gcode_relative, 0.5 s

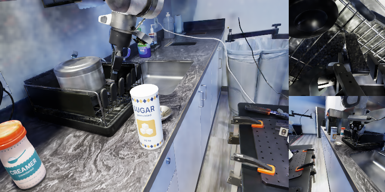R 647 -14 156, 31 20 -93, -55 83 0, 38. Camera 275 533 383, 38 -81 -46, -92 -36 -13

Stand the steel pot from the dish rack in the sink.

G91 G1 X-0.2 Y0.3 Z2.2 A0.0 B0.0 C0.0 S0.2
